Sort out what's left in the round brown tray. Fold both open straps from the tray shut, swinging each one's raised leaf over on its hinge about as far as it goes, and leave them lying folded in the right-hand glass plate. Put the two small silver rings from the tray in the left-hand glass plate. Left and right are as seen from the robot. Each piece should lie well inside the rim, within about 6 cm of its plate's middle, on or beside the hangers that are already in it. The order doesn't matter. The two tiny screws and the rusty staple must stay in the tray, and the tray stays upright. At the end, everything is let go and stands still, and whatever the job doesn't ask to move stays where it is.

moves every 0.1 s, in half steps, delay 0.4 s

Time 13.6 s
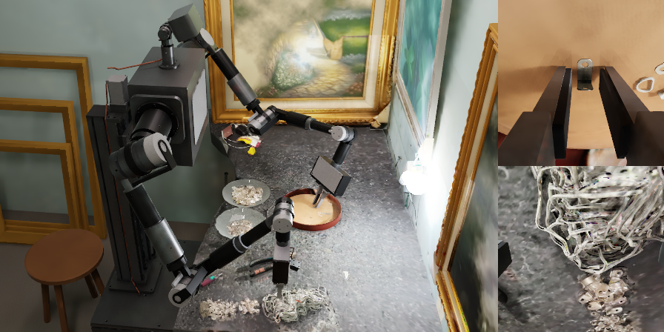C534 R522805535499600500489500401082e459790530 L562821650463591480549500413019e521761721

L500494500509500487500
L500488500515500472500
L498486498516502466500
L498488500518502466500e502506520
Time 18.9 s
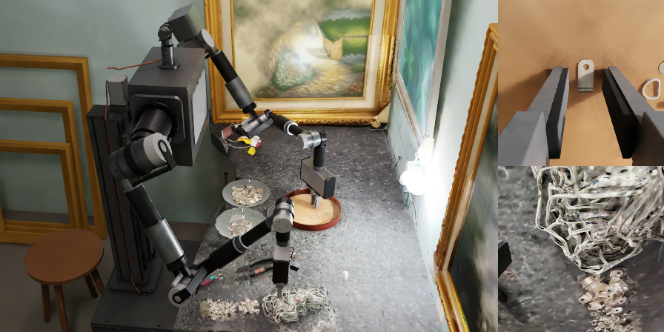C534 R522805535499600500489500401082e459790530 L561821651500600500550500413018e517767724

L500506500
L500504500
L500506500
L500506500
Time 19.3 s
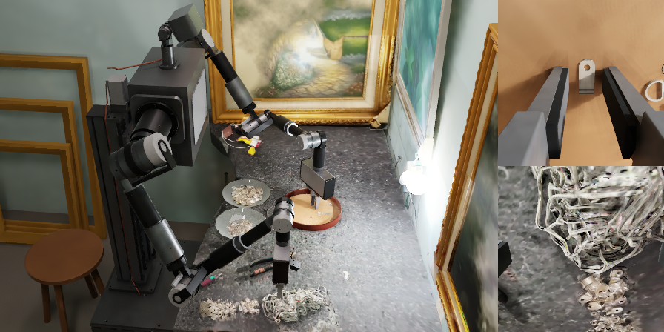C534 R522805535499600500489500401082e459790530 L561822650500600500550500413018e517768724

L500500500
hold
hold
hold
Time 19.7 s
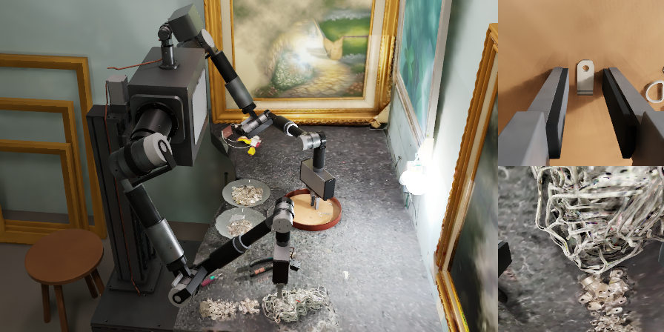C534 R522805535499600500489500401082e459790530 L561822650500600500550500414018e517768724

L500498500
hold
L500498500500500500487
L500498500500500500487
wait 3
L500494500
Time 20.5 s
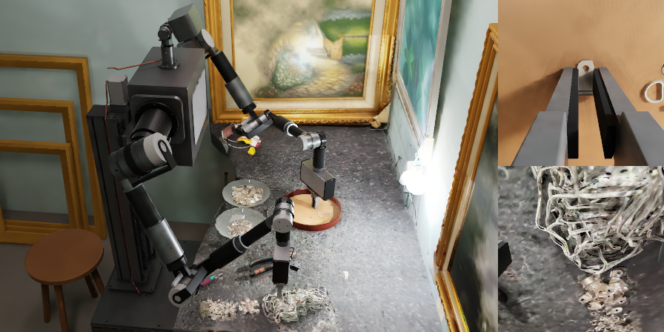C534 R522805535499600500489500401082e459790530 L561822650500600500550500414007e517768724

L500490500
L500464500
L500440500
L485436490
L470442481
L464446480
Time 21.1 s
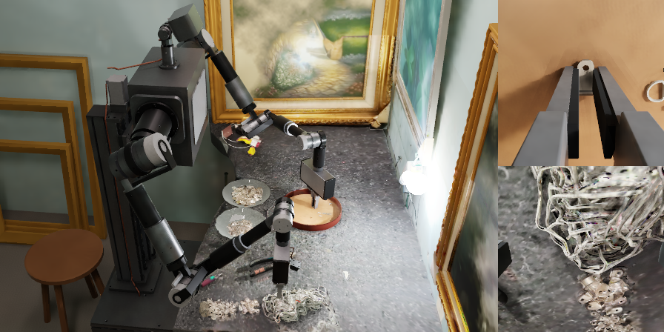C534 R522805535499600500489500401082e459790530 L561819651499600501550501413007e517767724

L462446480
L478470486
L495492494
hold
